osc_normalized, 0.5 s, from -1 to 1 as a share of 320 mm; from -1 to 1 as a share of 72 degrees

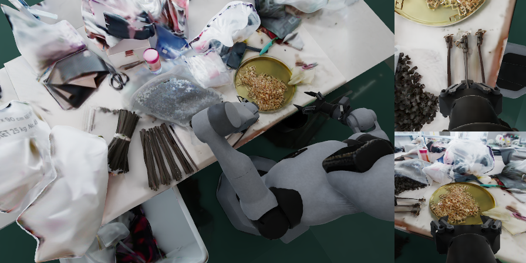R 303 -327 107, 79 22 -57, 29 -96 2, 90. L 341 24 12, -1 0 -100, -96 -26 1, 5. Camera 192 348 1218, 20 -12 -97, -51 -86 0

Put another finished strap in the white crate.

[0.000, 0.000, 0.000, 0.000, 0.000, 0.000, -1.00, -0.009, 0.024, 0.105, 0.000, 0.000, 0.000, 1.00]
